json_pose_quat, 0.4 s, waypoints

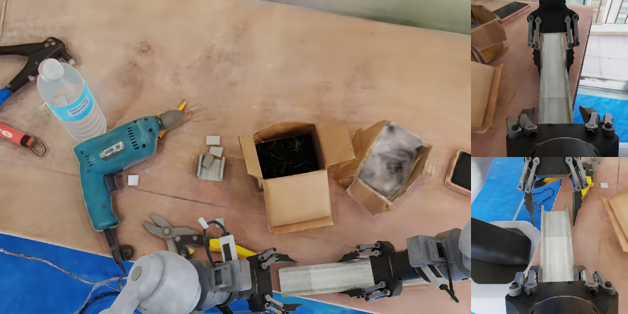R 202 -239 16, -1 62 -79, 100 1 -1, 50. L 199 -156 25, 1 -72 -69, -100 -1 0, 73. Camera 117 -39 992, 32 -3 -95, -8 -100 0
{"right": {"position": [0.202, -0.239, 0.016], "rotation": [0.235, -0.666, -0.670, -0.228], "gripper": 0.050}, "left": {"position": [0.199, -0.156, 0.025], "rotation": [0.277, 0.656, -0.645, 0.278], "gripper": 0.073}}

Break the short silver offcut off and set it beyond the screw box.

{"right": {"gripper": 0.010}, "left": {"position": [0.200, -0.156, 0.023], "rotation": [0.274, 0.658, -0.643, 0.280], "gripper": 0.020}}
